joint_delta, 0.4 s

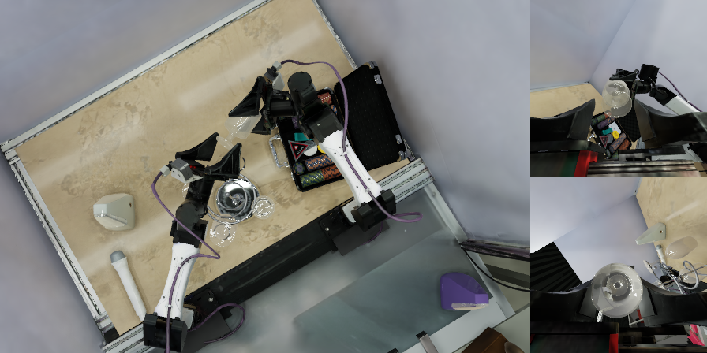R joints 1 89 86 -24 -55 89, 391 -137 367, 50 82 -26, -45 -1 -89, 66. L joints -42 92 70 35 6 -39, 356 -77 384, 64 -73 23, -69 -41 59, 81. Camera 174 -78 1572, 5 -4 -100, -52 -86 1

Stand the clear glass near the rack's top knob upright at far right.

R493543524515553417488 L531354400417626569501
